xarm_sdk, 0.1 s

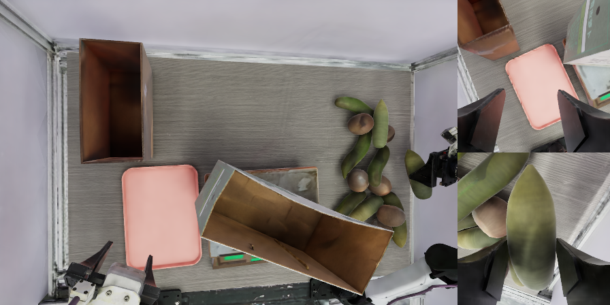R 383 -515 110, 16 26 -95, 22 -95 -22, 55. L 284 290 380, 71 -29 -64, -38 -93 0, 65. Camera 455 204 852, -1 -17 -99, 0 -99 17
right.set_servo_cartesian([382.9, -515.3, 110.2, -166.8, -12.4, 10.4])
right.set_gripper_position(531)
left.set_servo_cartesian([283.6, 290.0, 380.5, 179.7, -50.5, -21.9])
left.set_gripper_position(627)

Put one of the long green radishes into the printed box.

right.set_servo_cartesian([383.9, -512.2, 123.9, -167.0, -13.9, 10.5])
right.set_gripper_position(141)
left.set_servo_cartesian([283.7, 289.9, 380.2, 179.6, -50.5, -21.9])
left.set_gripper_position(629)
